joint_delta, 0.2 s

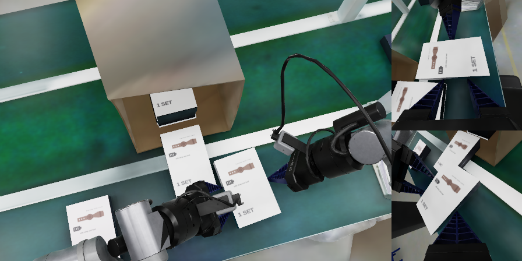R joints -7 -59 4 -104 -94 79 -123, 288 -242 80, 7 65 -76, 71 -56 -42, 0. L joints -44 35 -63 -119 -141 -54 -87, 266 -113 79, 16 -70 -70, -99 -8 -14, 59. Camera 183 -20 984, 29 -8 -95, -25 -97 0

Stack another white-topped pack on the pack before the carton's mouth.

R474529526473532474523500 L491554515505567546548501
